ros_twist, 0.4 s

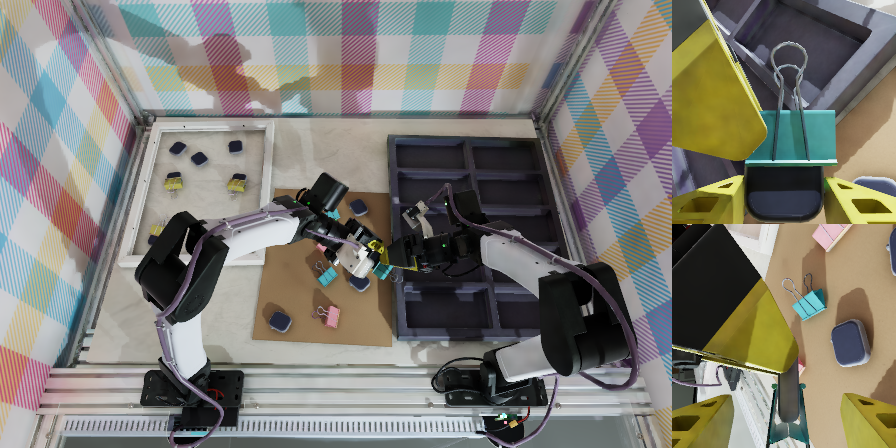R 236 -99 122, 2 87 -50, 29 -48 -83, 53. L 247 -63 112, -18 -77 -61, -63 57 -53, 38. Camera -167 10 960, 51 0 -86, 0 -100 -1

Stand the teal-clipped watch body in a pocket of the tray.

right_twist: {linear: {x: -0.001, y: 0.000, z: 0.000}, angular: {x: 0.00, y: 0.00, z: 0.00}}
right_gripper: {position: 0.053}
left_twist: {linear: {x: 0.000, y: 0.000, z: 0.000}, angular: {x: 0.00, y: 0.00, z: 0.00}}
left_gripper: {position: 0.026}
